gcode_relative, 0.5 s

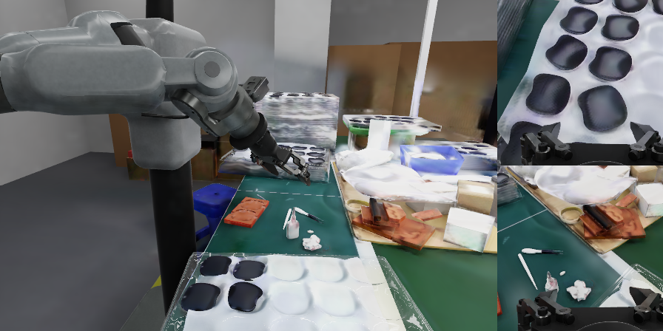R 375 -201 246, 42 57 -71, 80 -60 0, 89. L 133 614 164, 54 9 -83, 16 -99 0, 89. Camera 388 -819 473, -17 94 -31, 98 18 0

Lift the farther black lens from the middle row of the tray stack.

T2 G91 G1 X30.1 Y-6.6 Z-27.9 A0.0 B0.2 C13.6 S89.4
